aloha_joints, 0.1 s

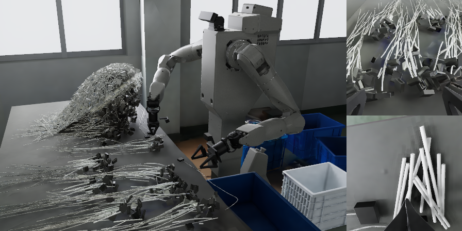R joints -50 -60 89 112 43 21 65, 402 -223 18, 1 0 -100, 15 99 0, 0. L joints -38 12 28 -123 19 23 16, 392 450 146, 93 2 -38, 1 -100 -2, 89. Camera 968 1699 872, -32 -88 -34, -94 34 0
[-0.659, 0.218, 0.494, -2.152, 0.330, 0.409, 0.286, 0.99, -0.875, -1.052, 1.554, 1.949, 0.753, 0.372, 1.132, 0.00]

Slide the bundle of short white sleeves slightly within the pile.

[-0.659, 0.218, 0.494, -2.152, 0.330, 0.409, 0.286, 0.99, -0.880, -1.055, 1.550, 1.959, 0.746, 0.373, 1.145, 0.00]
